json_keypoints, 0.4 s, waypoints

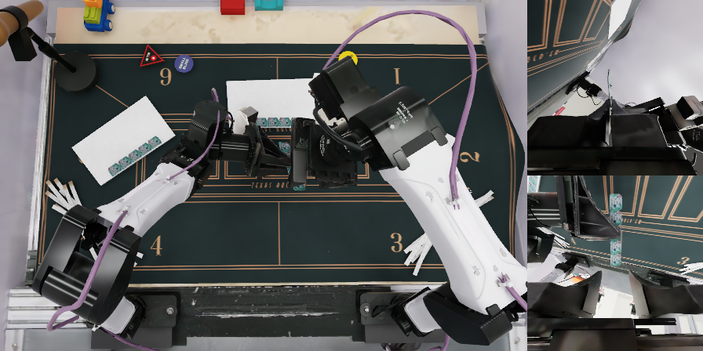R 276 -67 224, -1 30 -96, -4 -95 -29, 57. L 318 -43 141, -3 -96 -29, 64 -24 73, 4. Camera 209 17 813, 12 -1 -99, -1 -100 1
{"right": {"points": [277.6, -102.5, 339.1, 277.8, -30.2, 235.8, 274.5, -104.0, 213.1]}, "left": {"points": [321.5, 72.4, 175.8, 325.5, -45.3, 150.0, 310.5, -39.7, 132.7]}}

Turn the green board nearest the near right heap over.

{"right": {"points": [279.3, -99.1, 338.2, 281.2, -27.4, 234.7, 277.6, -100.6, 212.3]}, "left": {"points": [321.6, 76.1, 170.4, 322.9, -41.1, 143.1, 310.0, -36.2, 128.7]}}
